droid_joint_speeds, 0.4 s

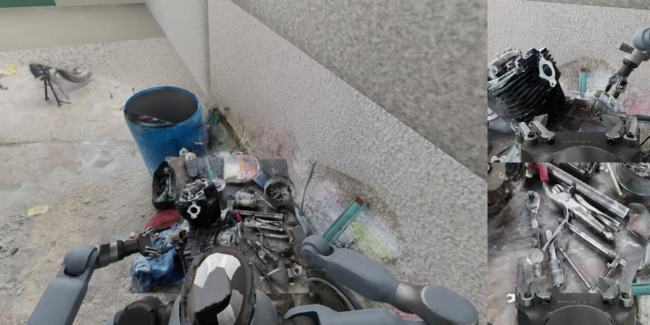R joints -96 -15 49 134 105 -41 21, 355 -218 126, 33 22 -92, 58 -82 1, 78. L joints 129 -38 -96 -123 -63 10 63, 294 250 296, 47 -84 -27, -86 -50 6, 83. Camera -77 -37 1197, 66 3 -75, 9 -100 3

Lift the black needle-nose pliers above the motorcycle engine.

[-0.34, -1.01, 0.11, 0.19, 0.41, 0.07, 0.02, 0.29, -0.10, 0.28, 0.16, -0.05, -0.06, -0.11, -0.02, 0.26]
